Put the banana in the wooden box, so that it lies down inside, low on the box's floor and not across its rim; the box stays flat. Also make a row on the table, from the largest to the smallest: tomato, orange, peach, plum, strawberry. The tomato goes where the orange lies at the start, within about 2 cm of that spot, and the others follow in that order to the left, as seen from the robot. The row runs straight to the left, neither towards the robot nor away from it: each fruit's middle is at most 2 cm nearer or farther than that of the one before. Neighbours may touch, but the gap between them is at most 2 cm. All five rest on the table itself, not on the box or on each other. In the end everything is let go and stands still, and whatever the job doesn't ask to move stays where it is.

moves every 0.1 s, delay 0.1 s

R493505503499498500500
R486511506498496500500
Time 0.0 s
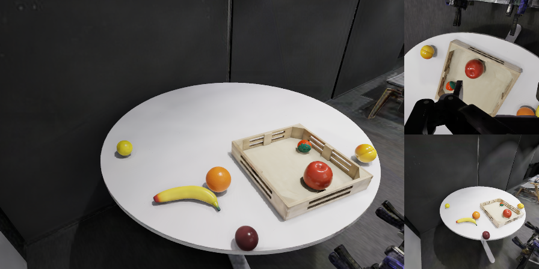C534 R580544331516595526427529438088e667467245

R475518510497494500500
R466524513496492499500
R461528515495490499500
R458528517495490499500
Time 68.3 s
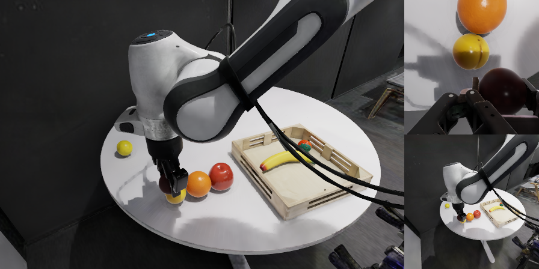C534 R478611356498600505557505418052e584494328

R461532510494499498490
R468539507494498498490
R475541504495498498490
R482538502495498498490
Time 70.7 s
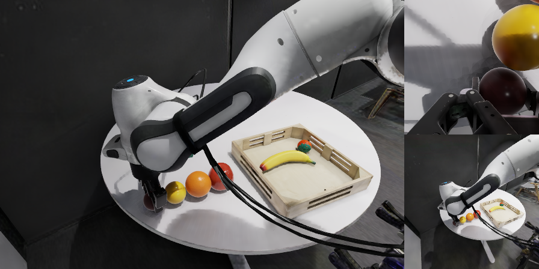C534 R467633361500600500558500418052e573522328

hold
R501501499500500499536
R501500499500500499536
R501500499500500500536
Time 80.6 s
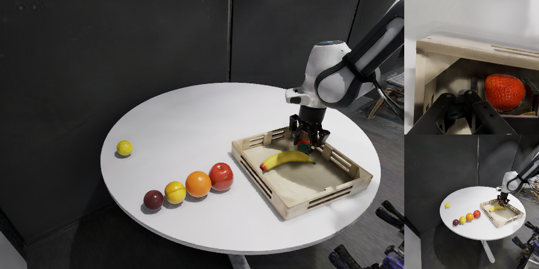C534 R586632418500600500550500414046e630484350

R501498498500500500460
R502498498500500500460
R502498498500500500460
R502498498500500500460
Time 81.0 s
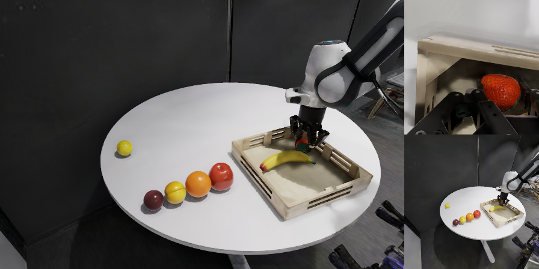C534 R586632418500600500550500414042e630483350

R502498498
R502498498
R502498497
R502498497
R501498498
R501498498
R501498499
hold
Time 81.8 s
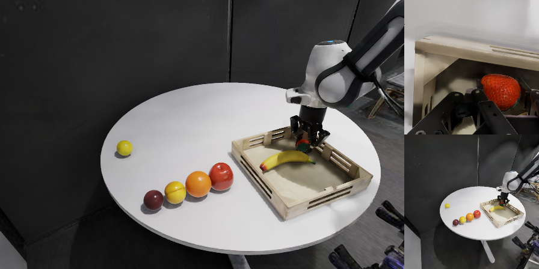C534 R587631418500600500550500414042e631483350

hold
hold
hold
hold
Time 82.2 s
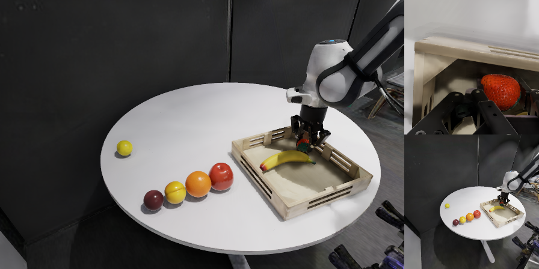C534 R587631418500600500550500413042e631482349

hold
R498492499
R496484499
R486471493
R478461487
R470461480
R465465475497502499490
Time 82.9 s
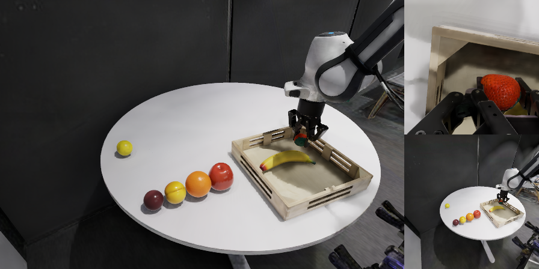C534 R581623418499600503551503414042e630479346

R474477478497502499490
R472485477496502499490
R469489476496503499490
R463492475496503499490
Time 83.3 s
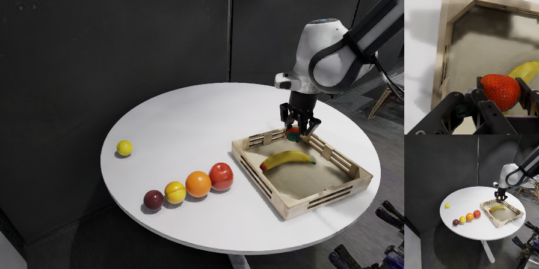C534 R572616412499600503551503414042e627475342

R458492474497503499490
R456492474497503499490
R456492475497503498490
R457492477497503498490
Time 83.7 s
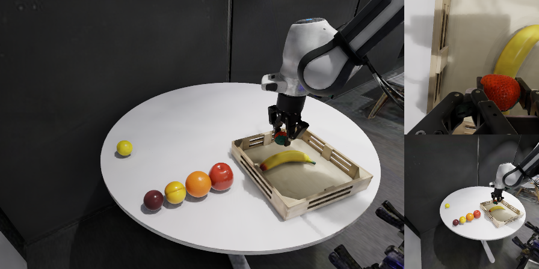C534 R560615405499600503550503414042e623474340

R456492479497502498490
R456492480497502499490
R455493481497502499490
R455494481497503499490
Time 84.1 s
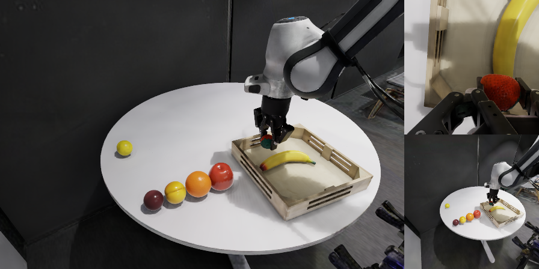C534 R547613399499600503550503413042e618474337

R454495481496503498490
R453497480496503498490
R451498480496503499490
R450500480496503499490
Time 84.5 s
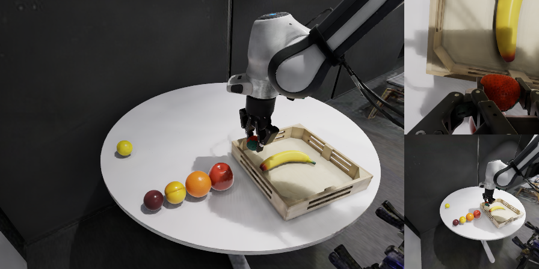C534 R535609393499600504549504413042e613475335

R450502480496503499490
R450502481496503499490
R450503481496502499490
R450502481496502498490
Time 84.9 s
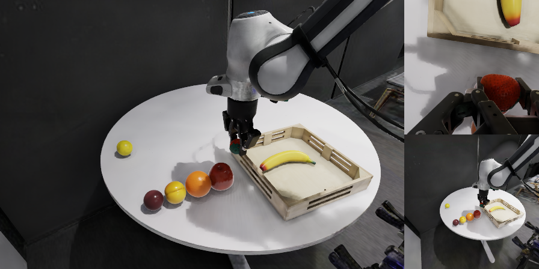C534 R522608387499600504548504412042e607477334

R450502480496502498490
R450502480496503498490
R450503480496503498490
R450503480496503498490
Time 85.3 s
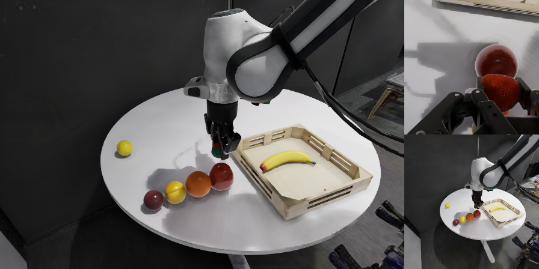C534 R509606381499600503547504412042e601480333

R450504480496502498490
R450504480496502498490
R450504480496502498490
R450504480496502498490
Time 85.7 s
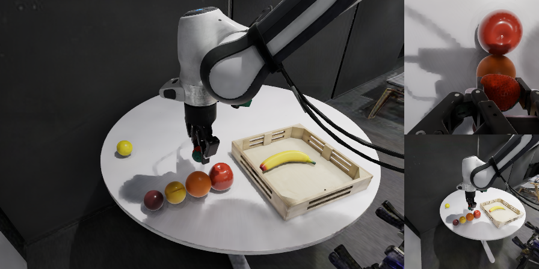C534 R496604375498600503547503412042e595484332

R450504480497502498490
R450505480497503498490
R450505480497503498490
R450507480497502497490
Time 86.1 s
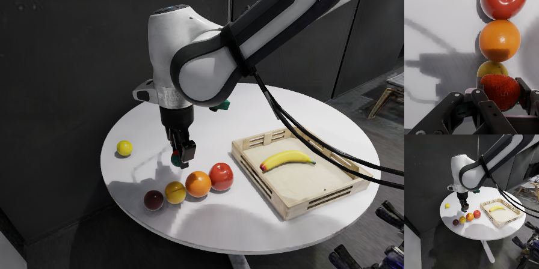C534 R483602368498600502546503411042e588490330

R451509481497502497490
R451515481497502497490
R452520482498502498490
R455530484498502498490
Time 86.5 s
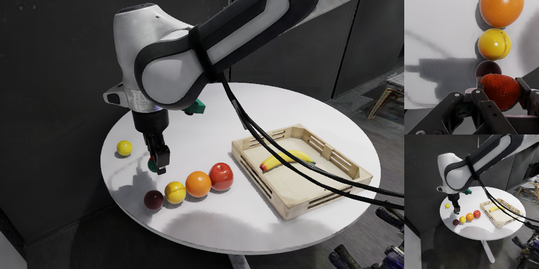C534 R470602362498600501545502411042e580499327

R458537485498502497490
R465545488498502497490
R469551491499502497490
R476554494499502498490
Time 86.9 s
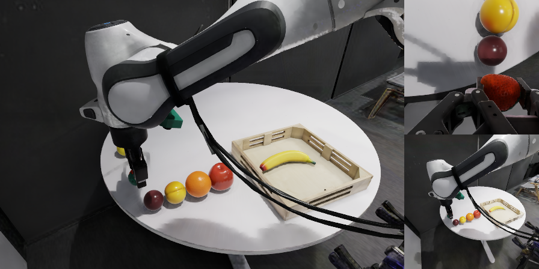C534 R459610357498600500544501410042e572514323

R483552496499502498490
R488546498
R494539499
R498532500e494560482
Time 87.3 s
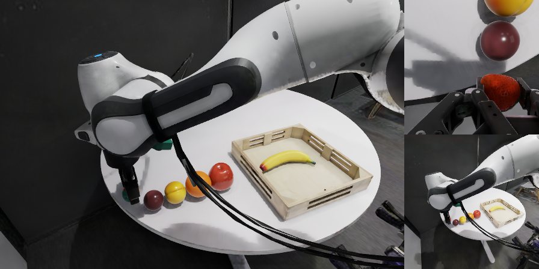C534 R455621357499600500542501409042e568530320

R501528499
R503524499
R504521498
R506520497499498498490
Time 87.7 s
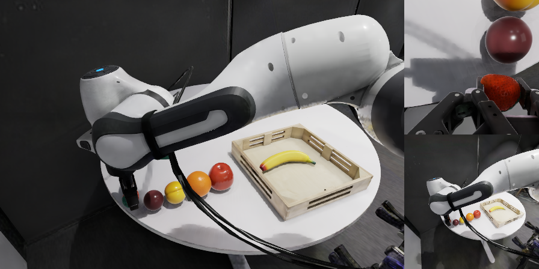C534 R454626357498600501541502409042e567539318

R508520497499498497490
R509520497499498497490
R510518497499498497490
R509515497499497497490e500505498
